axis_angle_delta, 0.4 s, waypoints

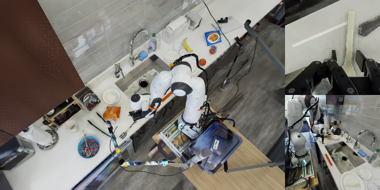R 322 277 197, -1 -1 -100, 37 93 -2, 40. Camera -145 622 1713, 34 -30 -89, -65 -76 0

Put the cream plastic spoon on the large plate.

position: 0.2 0.6 -0.9; rotation: 0.99 0.00 -0.16 0.8; gripper: 4.0
